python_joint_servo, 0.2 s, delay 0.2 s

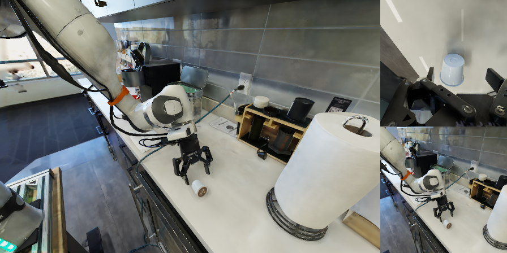R joints 9 24 -28 -120 -38 142 111, 538 -268 41, -9 -55 -83, 99 -14 -2, 88. Camera 303 -507 487, 53 65 -54, 78 -62 1
arm.servo_j([0.158, 0.422, -0.481, -2.096, -0.655, 2.472, 1.941])
arm.gripper.move(0.088)

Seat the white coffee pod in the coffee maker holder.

arm.servo_j([-0.283, 0.344, -0.227, -2.016, 0.087, 2.395, 1.124])
